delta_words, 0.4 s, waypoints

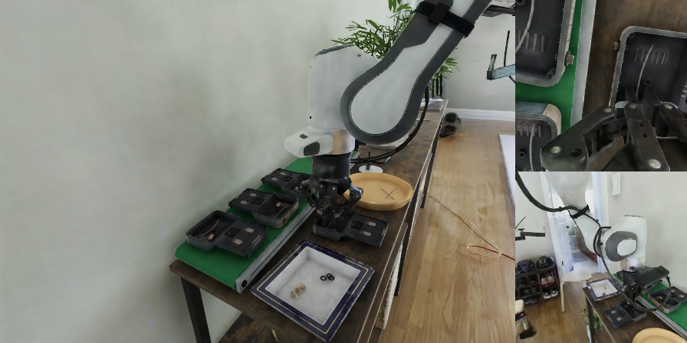R 131 365 515, 1 100 0, 89 -1 -46, 14. Camera 390, -3 42 91, 100 7 0

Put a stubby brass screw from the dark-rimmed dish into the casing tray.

R left 12 up 35 near 23 tipaway 0 close 1
